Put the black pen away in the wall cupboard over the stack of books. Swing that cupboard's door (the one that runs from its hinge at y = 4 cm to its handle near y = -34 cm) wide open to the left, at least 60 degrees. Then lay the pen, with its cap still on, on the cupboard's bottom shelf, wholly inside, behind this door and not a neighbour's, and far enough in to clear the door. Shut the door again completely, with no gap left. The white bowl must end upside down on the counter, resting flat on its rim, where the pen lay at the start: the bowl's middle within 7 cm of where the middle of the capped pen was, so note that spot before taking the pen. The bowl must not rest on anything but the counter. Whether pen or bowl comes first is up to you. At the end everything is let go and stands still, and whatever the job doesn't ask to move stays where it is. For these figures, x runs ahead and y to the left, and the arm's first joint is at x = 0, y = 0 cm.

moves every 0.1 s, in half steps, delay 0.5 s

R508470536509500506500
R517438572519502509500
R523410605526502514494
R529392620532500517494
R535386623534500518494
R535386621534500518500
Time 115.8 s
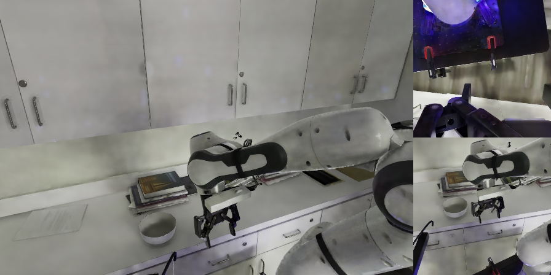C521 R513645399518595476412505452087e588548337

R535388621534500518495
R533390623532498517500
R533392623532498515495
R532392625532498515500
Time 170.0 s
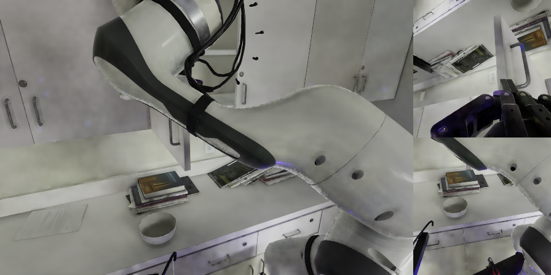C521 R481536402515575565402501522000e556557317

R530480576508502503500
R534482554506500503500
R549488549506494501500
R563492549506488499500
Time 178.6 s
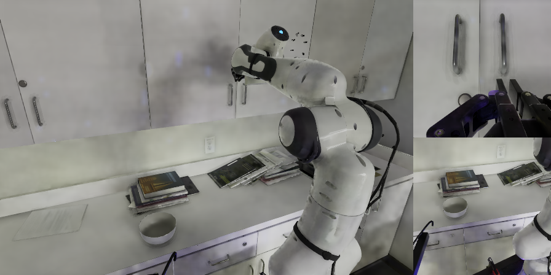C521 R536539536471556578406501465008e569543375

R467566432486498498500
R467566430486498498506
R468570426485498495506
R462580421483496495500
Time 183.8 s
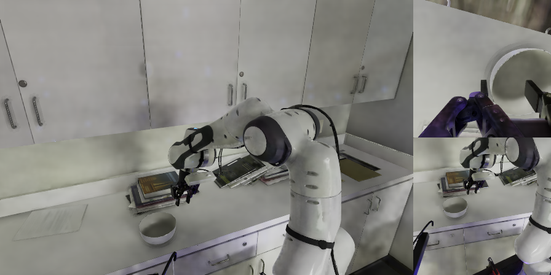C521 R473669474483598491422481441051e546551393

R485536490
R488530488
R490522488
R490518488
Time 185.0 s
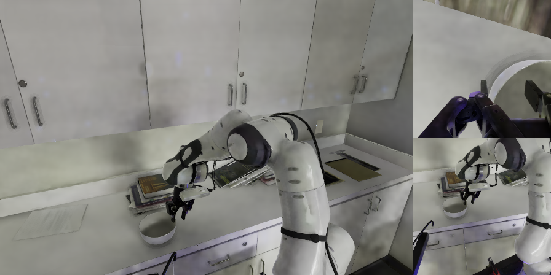C521 R468686472485598486422480441051e539558401

R498498489
R502498488
R506498489
R508494491
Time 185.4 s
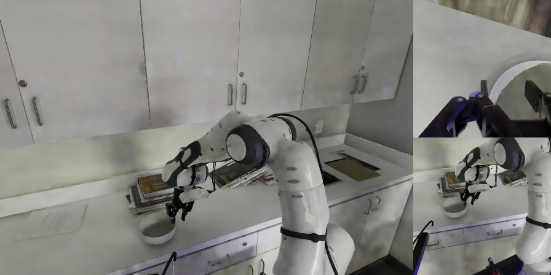C521 R468687472485598487422480441051e538558402

R507492495
R505492497
R504494499
hold
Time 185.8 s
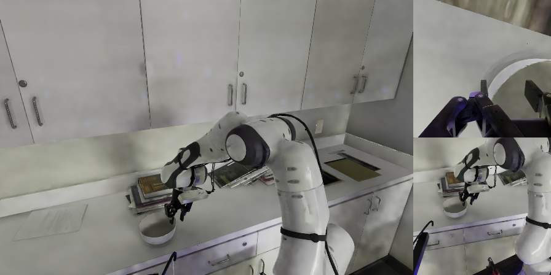C521 R467688472485598488423480440051e538558401

hold
hold
hold
hold
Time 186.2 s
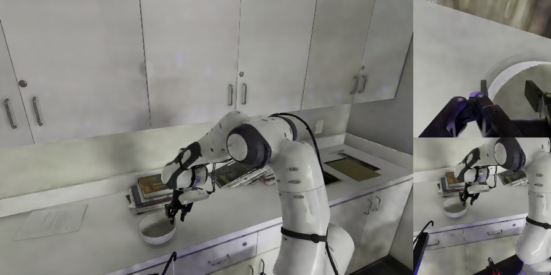C521 R467687471484598488423481440051e539557401

hold
hold
hold
hold
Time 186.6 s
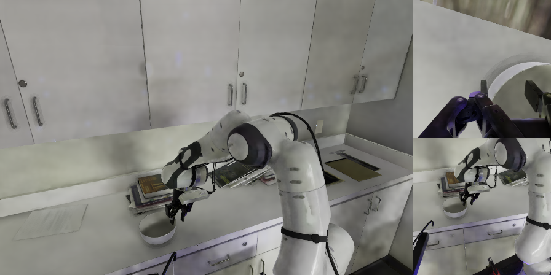C521 R468687471484598488422481440051e539557400

hold
R490496527
R480494547
R474492563
R479498551
R482506546497498495500
R483512540495498495500
R484512538495498495500
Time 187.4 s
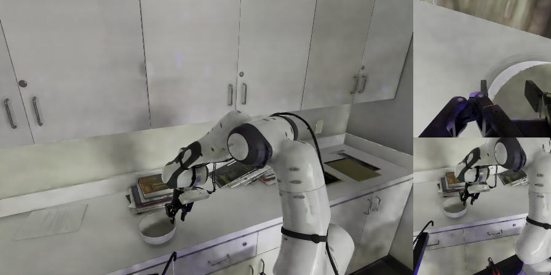C521 R466685474483598490422481441051e539558401

R484512534495498495500
R487512530497498495500
R489510529
R490510525
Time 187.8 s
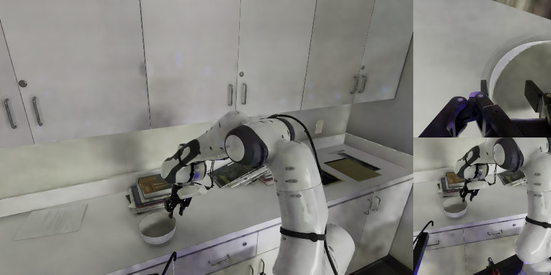C521 R464685479483598490422481441051e537560404

R492508525496496497500
R492508523496496497500
R495508517496496497500
R496508510497496495500
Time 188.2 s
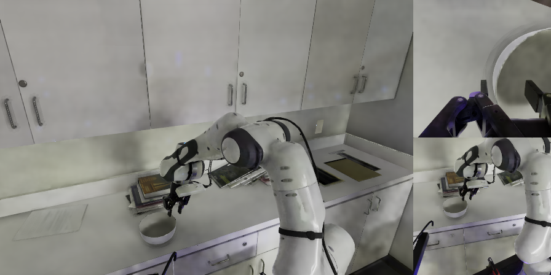C521 R462686484483598490422481441051e536563407

R497506506497496495500
R497506504497496495500
R498504502496496497500
R498504502496496497500
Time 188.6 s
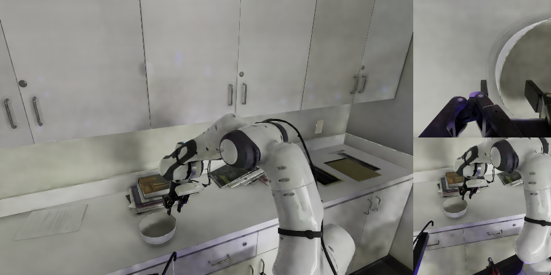C521 R462686486483598490422480441051e535564408

R498504502
R499504504
R500504502
hold
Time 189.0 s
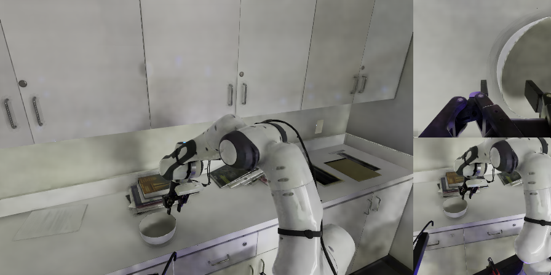C521 R462686487483598490422481441051e535565409

hold
hold
hold
hold
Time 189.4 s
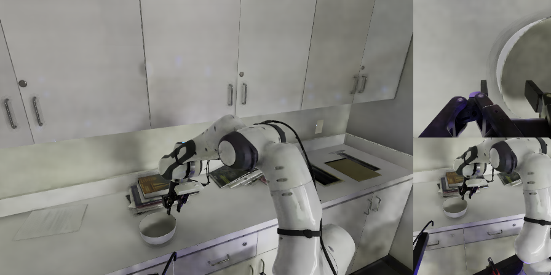C521 R461687487485598488422481440051e534566410

R499522494
R498546489
R496562489
R489570490
R487554494
R486536498
R486516500503502505460
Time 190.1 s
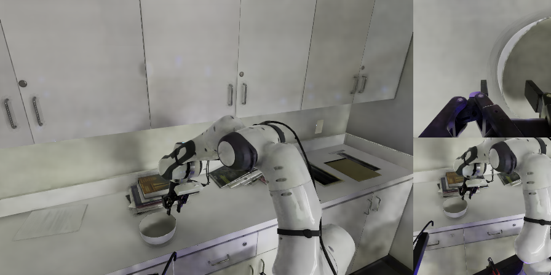C521 R461689487485598487422481440051e533567410

R488504502503502505460
R486500502503502505460
R488500502503502505463
R488502502503502505473
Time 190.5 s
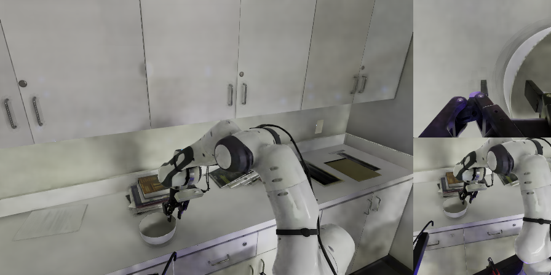C521 R462697485487598486422481440051e532570412

R488502500503502505484
R492504499502502502494
R496504497
R499504496
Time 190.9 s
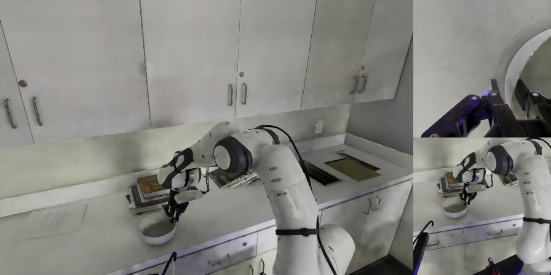C521 R462698485487598486422481440016e531571413

R501504496
R501504496
R501502496
R501502496
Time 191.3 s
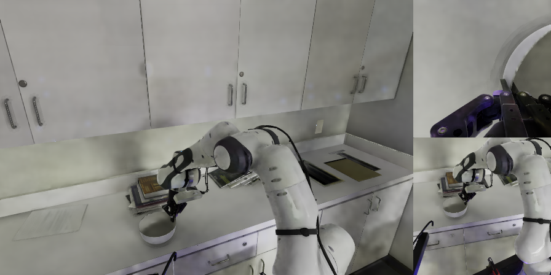C521 R460698486485598488422481440003e531571413

R501502496
R516466501508500491497
R532430505513498484497
R555410513523498471497
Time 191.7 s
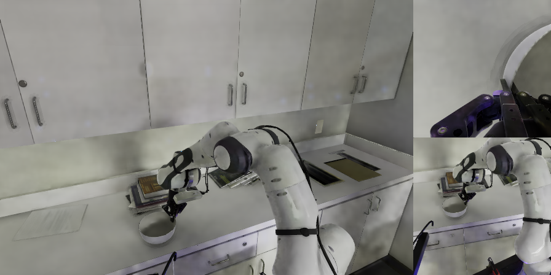C521 R460697486486598489422482440003e531569411

R570396518528498462497
R583396514531498456497
R587402510532498455497
R587412510532498455497
R589418513534498455497
R587424514534498455497
R587426514536498455497
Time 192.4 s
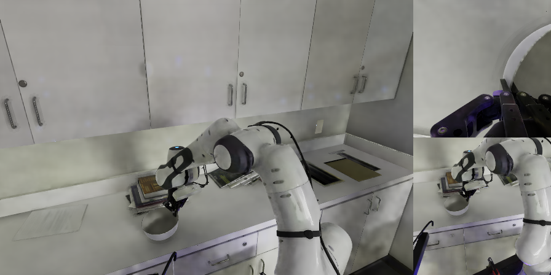C521 R465688489499600501423500437003e531566406

R583428516536498455497
R581428515537498457497
R578430517539496458497
R576432519539496458497
